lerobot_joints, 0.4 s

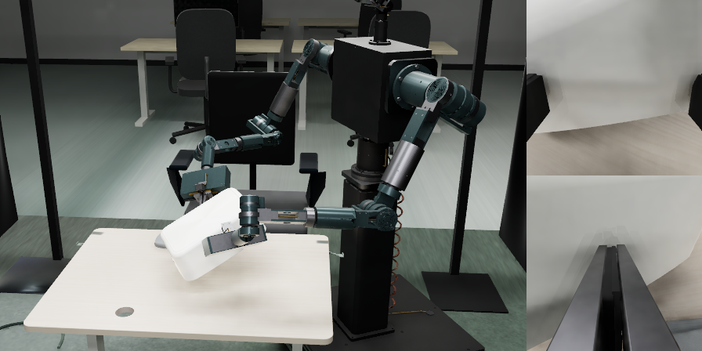R joints -65 80 64 -77 66 58 -40, 563 -29 150, 31 79 -54, 83 -50 -26, 0. L joints -121 -84 103 -67 -70 87 76, 562 198 144, -4 -85 -53, -100 0 8, 80. Camera 994 1672 909, -32 -88 -34, -94 35 0
{"right_j1.pos": -65.0, "right_j2.pos": 80.0, "right_j3.pos": 63.5, "right_j4.pos": -76.6, "right_j5.pos": 65.5, "right_j6.pos": 57.8, "right_j7.pos": -40.5, "right_grip.pos": 0, "left_j1.pos": -120.8, "left_j2.pos": -83.6, "left_j3.pos": 103.5, "left_j4.pos": -67.2, "left_j5.pos": -69.8, "left_j6.pos": 86.9, "left_j7.pos": 75.6, "left_grip.pos": 99}

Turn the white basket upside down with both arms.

{"right_j1.pos": -58.0, "right_j2.pos": 82.6, "right_j3.pos": 61.7, "right_j4.pos": -61.4, "right_j5.pos": 69.7, "right_j6.pos": 58.5, "right_j7.pos": -67.6, "right_grip.pos": 0, "left_j1.pos": -117.6, "left_j2.pos": -84.3, "left_j3.pos": 104.4, "left_j4.pos": -68.5, "left_j5.pos": -65.2, "left_j6.pos": 77.7, "left_j7.pos": 88.6, "left_grip.pos": 100}
